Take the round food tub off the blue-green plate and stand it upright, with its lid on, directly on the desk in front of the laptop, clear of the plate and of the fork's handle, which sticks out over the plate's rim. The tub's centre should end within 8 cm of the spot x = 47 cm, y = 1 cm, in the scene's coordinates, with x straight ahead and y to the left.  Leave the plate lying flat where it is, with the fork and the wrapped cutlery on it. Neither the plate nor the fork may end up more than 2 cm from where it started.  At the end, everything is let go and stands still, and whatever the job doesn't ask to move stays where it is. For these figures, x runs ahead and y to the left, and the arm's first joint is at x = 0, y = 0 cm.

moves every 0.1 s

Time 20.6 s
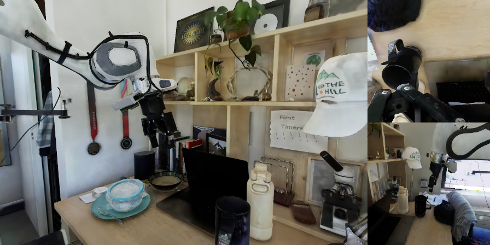C507 R484541392524597497437518576089e370457329

R493509506503501503461
R486518512507502506461
R478527519511502510464
R475533523513502511475
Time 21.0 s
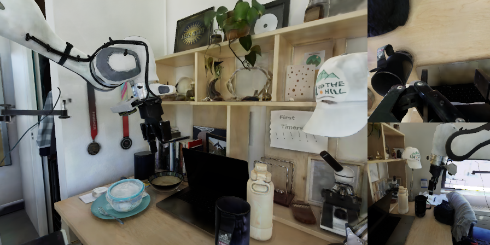C507 R480546395517598502438509578061e370457329

R476532523514502511484
R476533523514502511494
R476533524515502512500
R477531523514502511500
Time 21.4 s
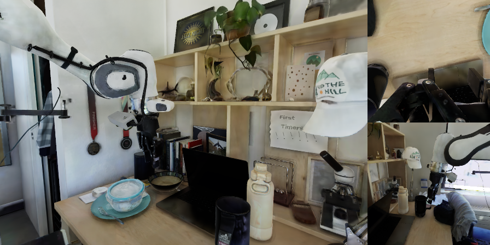C507 R472556402505599515441491580050e374457328

R477532524514502511500
R476533524514502511500
R477531523514502510500
R478532524514503510500
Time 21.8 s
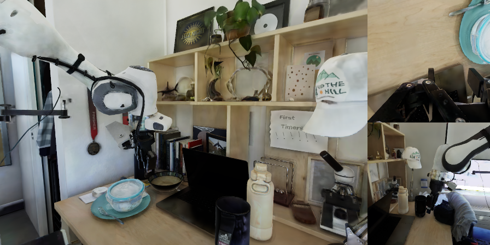C507 R465565409494596528445473579050e378456329

R478533524514503511500
R479531523514503510500
R479533523514503510500
R479533524514503511500
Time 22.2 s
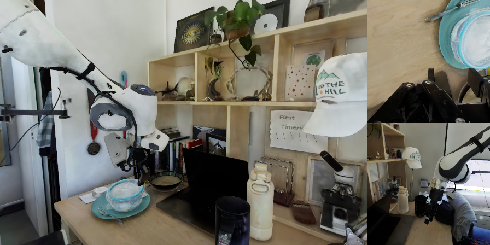C507 R457575417483589542452455576050e385456331

R481532523512502510500
R483532522512502509500
R486530521511503508500
R489528518509503507500
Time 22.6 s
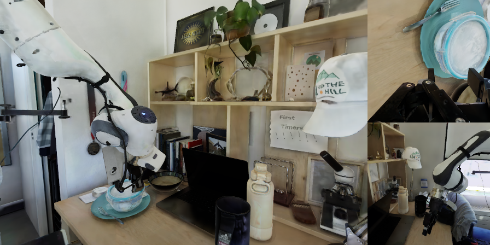C507 R450583423474580554460441570050e392455337

R492524515507502506500
R495517511506501504500
R497512511505501503500
R498507512506501503500
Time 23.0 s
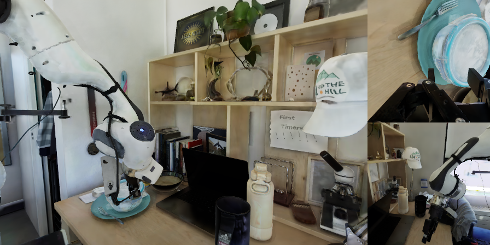C507 R447590426472577558464436568050e396456343

R498505512506500503500
R499504512505500503500
R500505511505500503500
R500505511505500503500
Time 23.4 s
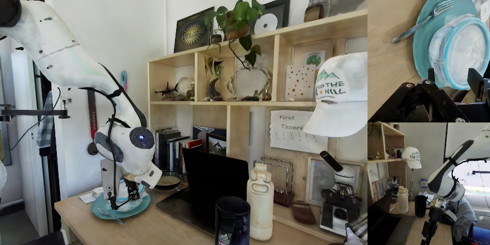C507 R446592428470574561467433566050e398456347

R499505510505500503500
R500504509504500503500
R502501507503500502500
R503499506
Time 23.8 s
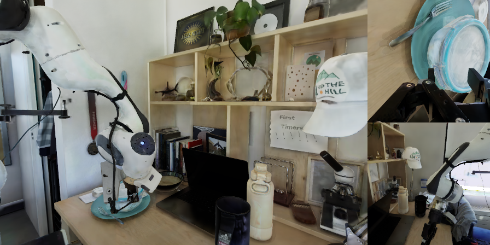C507 R445594429469572562468431565050e399457349

R503498506
R503497505
R502497505
R502498504
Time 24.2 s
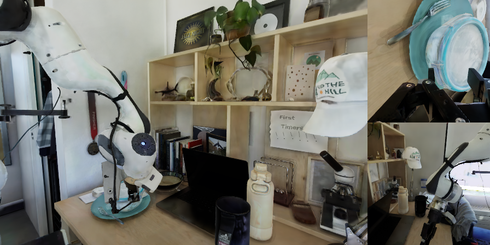C507 R445593430469571563468430564050e400457350

R502499503
hold
hold
hold
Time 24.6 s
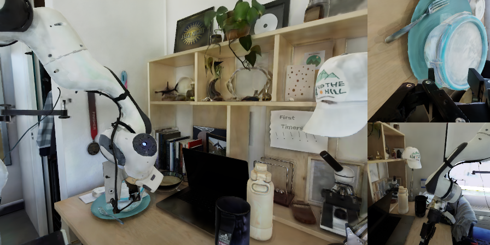C507 R446593431468571564468429563050e400457351

hold
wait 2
R498510506504500499500
R496520512507500499500
R496521509506500499500
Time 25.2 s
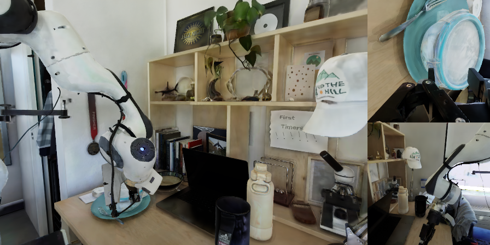C507 R445595433470567568469426559050e401458353

R495524510505499499500
R496522513505499499500
R496519515505499499500
R496518514504499499500
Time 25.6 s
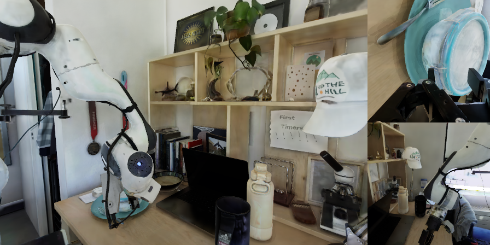C507 R444600436470563572468423554050e405460361

R495516512503499499500
R496512508
R496509507
R495508507
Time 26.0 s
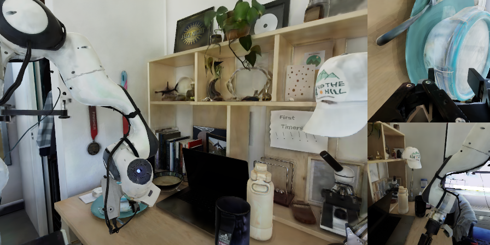C507 R444604439470561573467422552050e407462365

R495507508
R494508508
R494508507
R494506505
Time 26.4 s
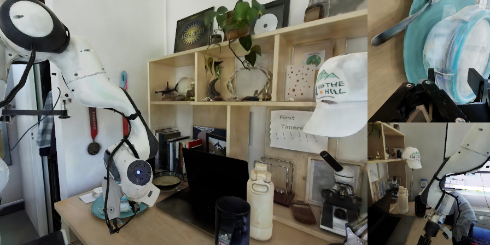C507 R443605441471561573467422552050e408463367

R495505503
R496503501
R497502501
R497502501
R496502501
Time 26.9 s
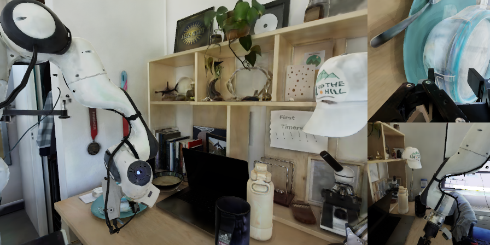C507 R443606441470561573467422552050e408464368

R497502500
R498501499
hold
R502500498
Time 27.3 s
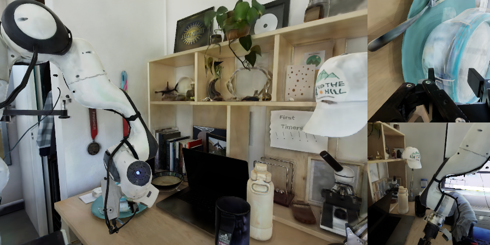C507 R442606442469561573467421552050e408464368

R502500498
R501500498
hold
hold
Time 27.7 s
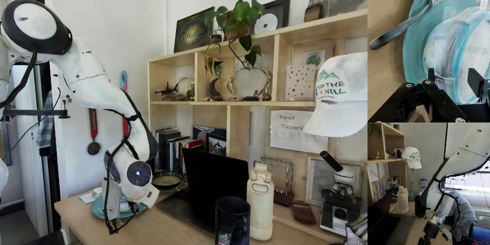C507 R442606441470561573467421552050e408464368

hold
R500500499500500500460
R500500499500500500460
R500500499500500500460
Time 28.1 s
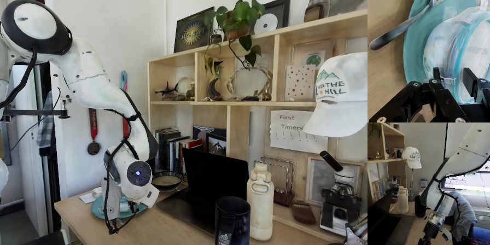C507 R442606441470561573467422552032e408464368

R500500499500500500463
R500500499500500500473
R498501499500499500481
R498501499500499500481
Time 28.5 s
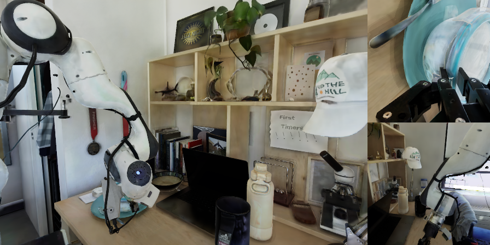C507 R443606441470561573467422552019e408463368

R498501499500499500481
R498501499
R498501499
R498501499
R498501499
R498492499
R498483499
R501465495499501501490
R506447491498504501490
R516444483498507501490
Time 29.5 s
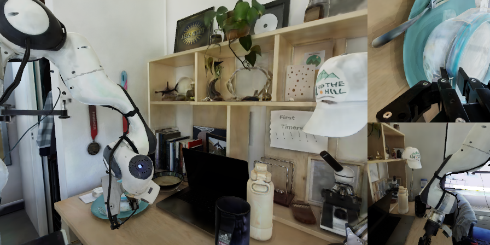C507 R443602439469565570466424555019e406462364

R524447475499509501490
R524458471500510502490
R526470466500510502490
R527478464499509502490
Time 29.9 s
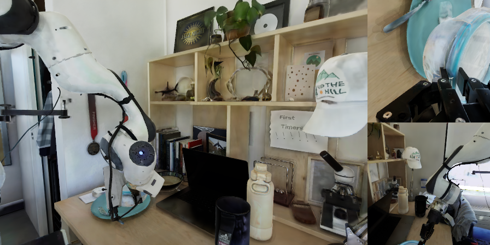C507 R450594430474567570470426560019e402458352

R525483468499508502490
R527484468499508502490
R528484468499509502490
R526484471499508502490
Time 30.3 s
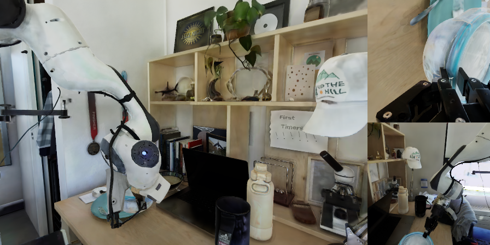C507 R458594419478569569474428564019e402457348

R528484470500508502490
R529485469500508502490
R528485472500508502490
R529489472500508502490
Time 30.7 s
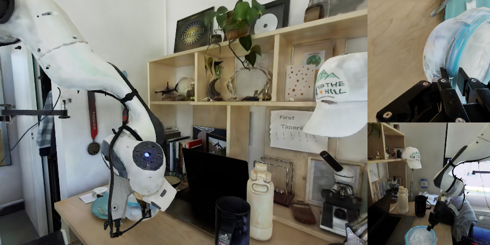C507 R465595408482572567478431569019e403457345

R531494472501507502490
R529496476501506502490
R523506484502504503490
R517513492502502502490
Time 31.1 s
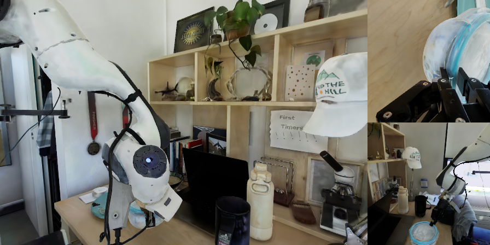C507 R470596400485573567483431571019e405458345

R513517498
R513517502
R514513504503501501490
R515508505504501500490
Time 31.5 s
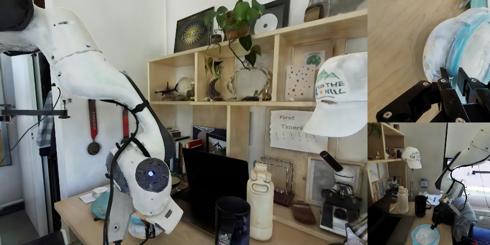C507 R470604398484574566483432572019e410460351

R515501506504501500490
R514499506504501500490
R514498507504502500490
R513501506504502500490
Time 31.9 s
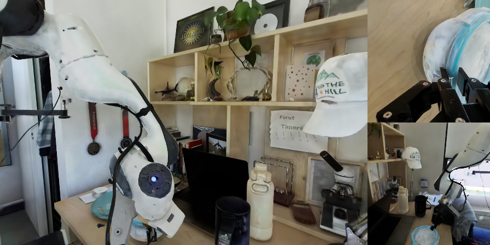C507 R471605398483573566483432571019e413461354

R512503505504502500490
R511504505503502500490
R511504504
R511503504
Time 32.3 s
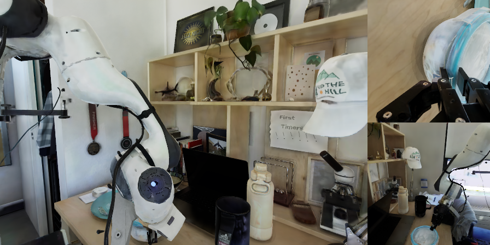C507 R471606398484572568483430570019e414462354

R510502504
R510502504
R510502504
R509502503
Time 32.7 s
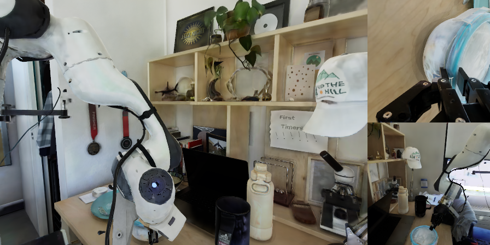C507 R472606399484571568483430569019e414462355

R507502502
R504502501
R502501500
hold
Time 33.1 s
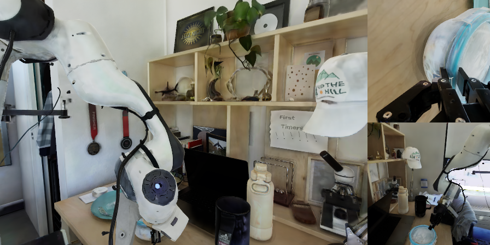C507 R474606400484571569484429569019e416463356

hold
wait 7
R500501498499500500528
R500501498499500500528
R500501498499500500528
